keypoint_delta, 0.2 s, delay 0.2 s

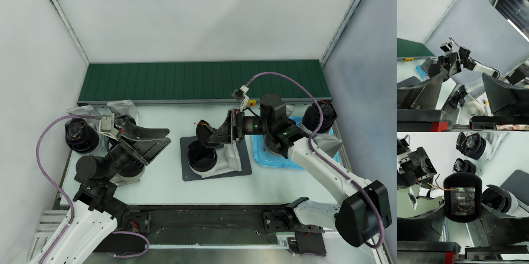R 37 691 388, -96 23 16, 28 79 55, 73. L -106 582 333, 76 -38 53, 16 -69 -71, 87. Camera 951, -2 86 51, 100 2 0

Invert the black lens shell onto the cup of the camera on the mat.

R491497458525448552475397494 L533538500501510521526549475
